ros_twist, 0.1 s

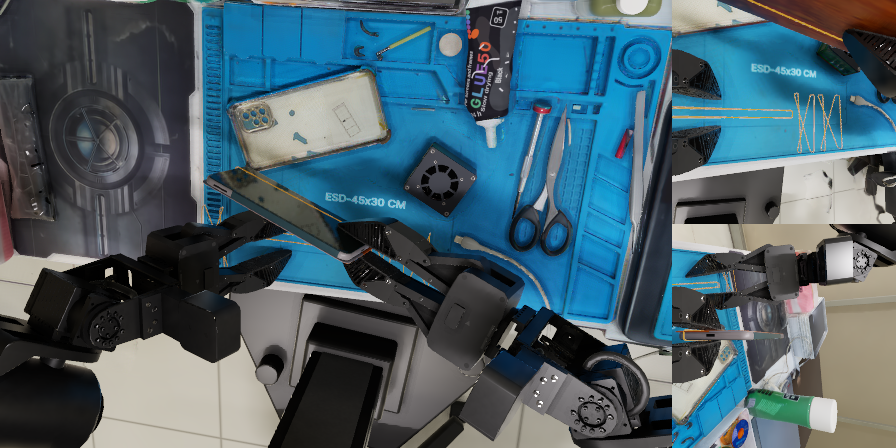R 317 -23 125, 19 92 -35, 98 -21 0, 8. L 252 62 18, 5 -50 -86, -99 -11 1, 25. Camera 537 -91 702, -34 13 -93, 16 -97 -19

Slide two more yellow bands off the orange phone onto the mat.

right_twist: {linear: {x: 0.000, y: 0.000, z: 0.000}, angular: {x: 0.00, y: 0.00, z: 0.00}}
right_gripper: {position: 0.000}
left_twist: {linear: {x: 0.003, y: 0.017, z: 0.029}, angular: {x: 0.00, y: 0.00, z: 0.00}}
left_gripper: {position: 0.026}
